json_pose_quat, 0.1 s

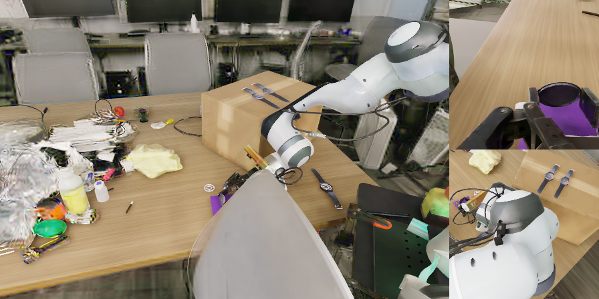R 591 -81 42, 59 69 -42, 76 -65 0, 41. Camera 309 544 700, 35 -76 -55, -90 -43 3
{"arm": {"position": [0.591, -0.081, 0.042], "rotation": [0.224, -0.765, -0.351, -0.492], "gripper": 0.041}}

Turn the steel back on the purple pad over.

{"arm": {"position": [0.603, -0.086, 0.041], "rotation": [0.227, -0.756, -0.332, -0.517], "gripper": 0.002}}
